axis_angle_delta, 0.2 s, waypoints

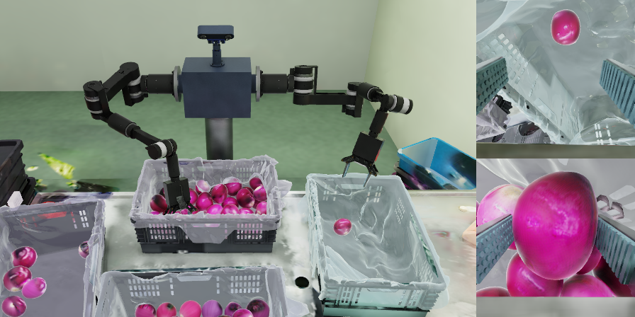R 581 -137 113, 32 10 -94, 52 -85 9, 70. L 486 566 277, 18 -25 -95, 58 81 -11, 82. Base. Camera 1846 88 1321, -83 0 -56, 0 100 0

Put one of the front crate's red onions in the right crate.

right position: -0.2 0.0 0.4; rotation: 0.49 0.78 -0.38 0.3; gripper: 5.9
left gripper: 8.4
base: 0.0 0.0 0.0
